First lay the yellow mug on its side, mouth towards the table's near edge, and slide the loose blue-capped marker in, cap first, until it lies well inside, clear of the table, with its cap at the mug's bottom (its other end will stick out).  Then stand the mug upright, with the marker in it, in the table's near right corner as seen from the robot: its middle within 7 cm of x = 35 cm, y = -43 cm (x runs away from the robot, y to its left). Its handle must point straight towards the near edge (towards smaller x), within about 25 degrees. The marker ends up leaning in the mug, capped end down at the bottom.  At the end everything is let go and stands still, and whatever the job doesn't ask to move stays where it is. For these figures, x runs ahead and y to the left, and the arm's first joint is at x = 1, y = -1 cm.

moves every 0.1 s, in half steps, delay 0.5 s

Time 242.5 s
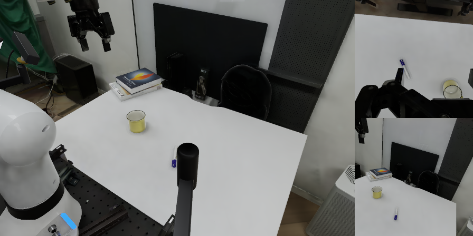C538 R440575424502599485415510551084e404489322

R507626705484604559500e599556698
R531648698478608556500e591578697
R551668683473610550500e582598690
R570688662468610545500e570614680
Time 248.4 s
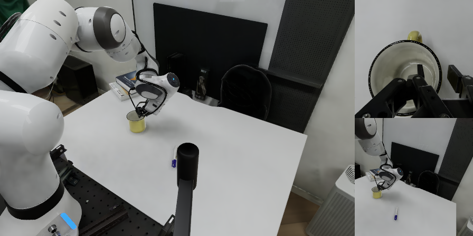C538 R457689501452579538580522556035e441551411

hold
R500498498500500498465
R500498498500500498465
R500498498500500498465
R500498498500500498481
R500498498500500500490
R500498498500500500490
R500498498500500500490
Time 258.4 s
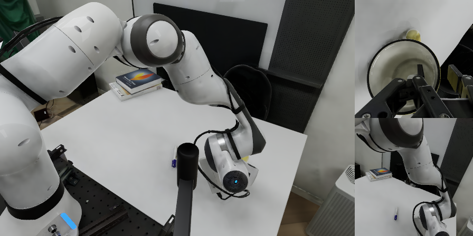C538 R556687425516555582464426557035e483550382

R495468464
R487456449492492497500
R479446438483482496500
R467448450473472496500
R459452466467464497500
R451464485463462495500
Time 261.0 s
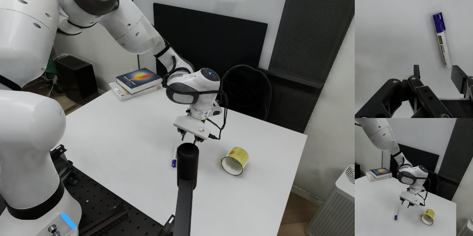C538 R512679439483598507408482536047e440536406

R506526525470478490500
R509522523476484489500
R509522521478486489500
R510520517478486489500
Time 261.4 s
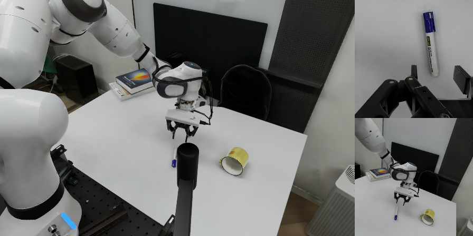C538 R504684446488599489403490523051e431543411

R510520515480486489500
R512518514480488489500
R512518514480488491500
R512518514480490491500
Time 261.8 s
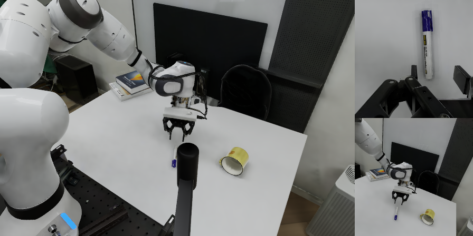C538 R501686449490597479401493514051e428548413

R512518514482490488500
R518514512486492488500
R519512507488494490500
R521508505488496490500
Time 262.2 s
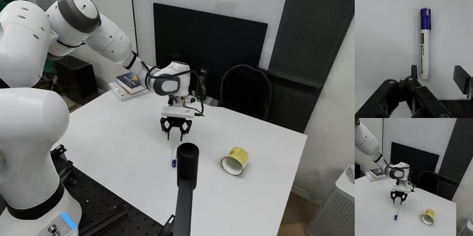C538 R499688450493596473400495508051e426552414

R523506503491498491500
R523506505491498491500
R523506505491498491500
R517508506493498493500
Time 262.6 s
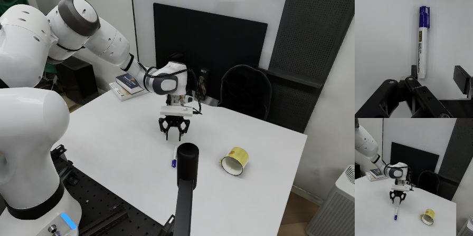C538 R498690451494595470400496505051e425554415

R513508506495500495500
R507506503
hold
hold
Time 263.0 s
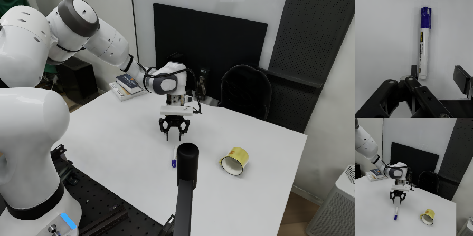C538 R499689451496594467400498504051e425555415

R498494500
R498494500
R496494501
R496496499
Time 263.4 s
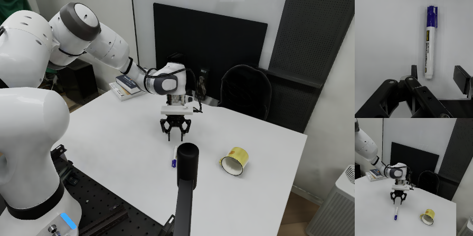C538 R501691452499594465400500504051e425558415

R496496499
R496496499
R496496499
R496496499
R496496499
R496496499
R496498499
R495500497
R497500496
R497502496
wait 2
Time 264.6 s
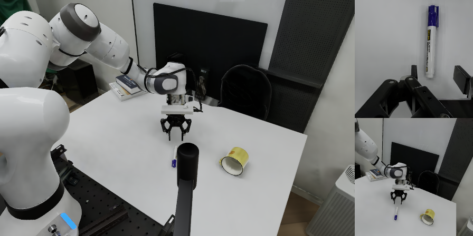C538 R501690452499594465400500504051e425558415

hold
hold
hold
hold
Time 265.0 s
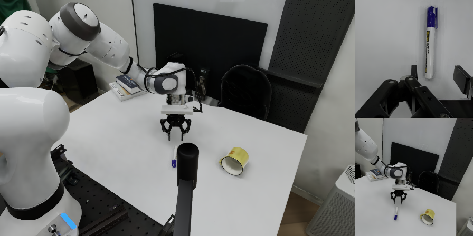C538 R500690451498594465400500505051e425558415

R502522500
R502538498502502500500
R504550497
R508552497500504498500
R512550496
R514548500499504496500
R515546506499504494500
R514540510
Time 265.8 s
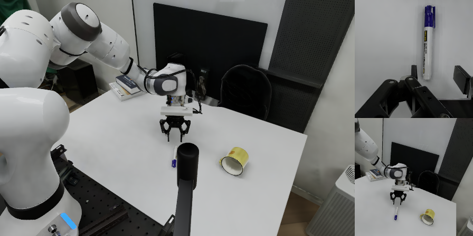C538 R499693451497594466400498505051e426558415

R514538512499502496487
R512538512501502496487
R512540512501502496487
R512538512
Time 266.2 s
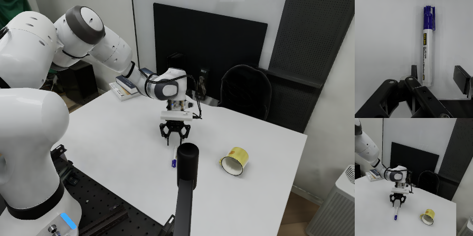C538 R499697449496594466400498507051e427560415

R512534512
R512530512
R512526512
R512526512
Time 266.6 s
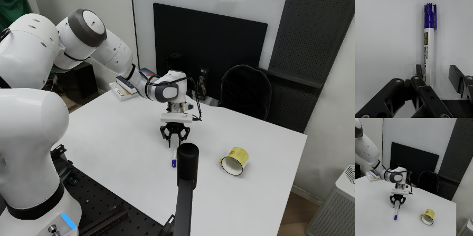C538 R499699449496594465400498507038e428562415

R510524511
R509518507
R507510503
R504500501
